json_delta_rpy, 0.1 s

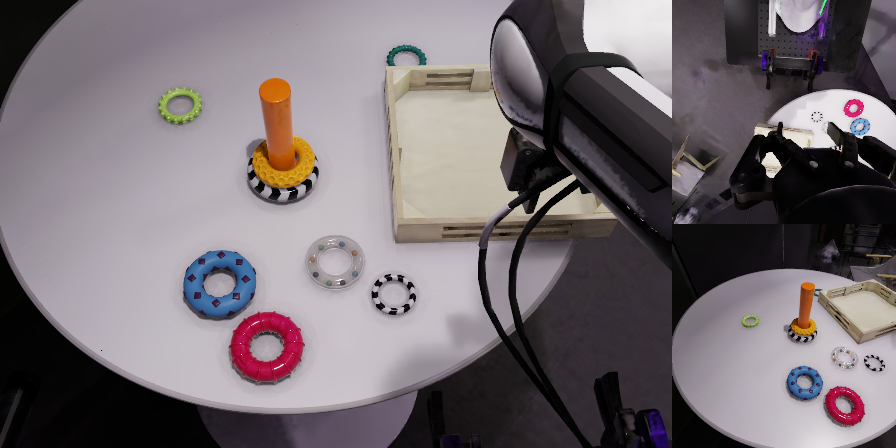R 348 4 336, -7 -1 -100, -7 100 0, 78. Camera -44 265 979, 51 -5 -86, -10 -100 0

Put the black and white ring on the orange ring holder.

{"arm": {"position": {"x": 4.1, "y": 7.2, "z": -12.7}, "rotation": {"roll": -0.3, "pitch": 1.7, "yaw": 2.6}}}
